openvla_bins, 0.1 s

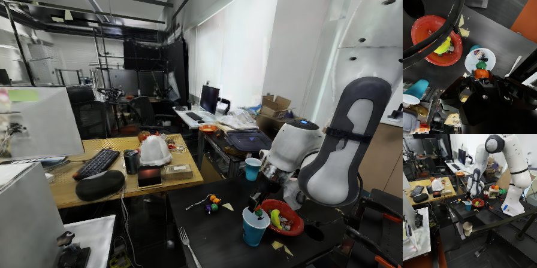R 195 262 581, -18 84 51, -75 21 -62, 42. Camera 602, 4 -93 -36

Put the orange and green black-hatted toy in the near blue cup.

128 128 128 128 128 128 2
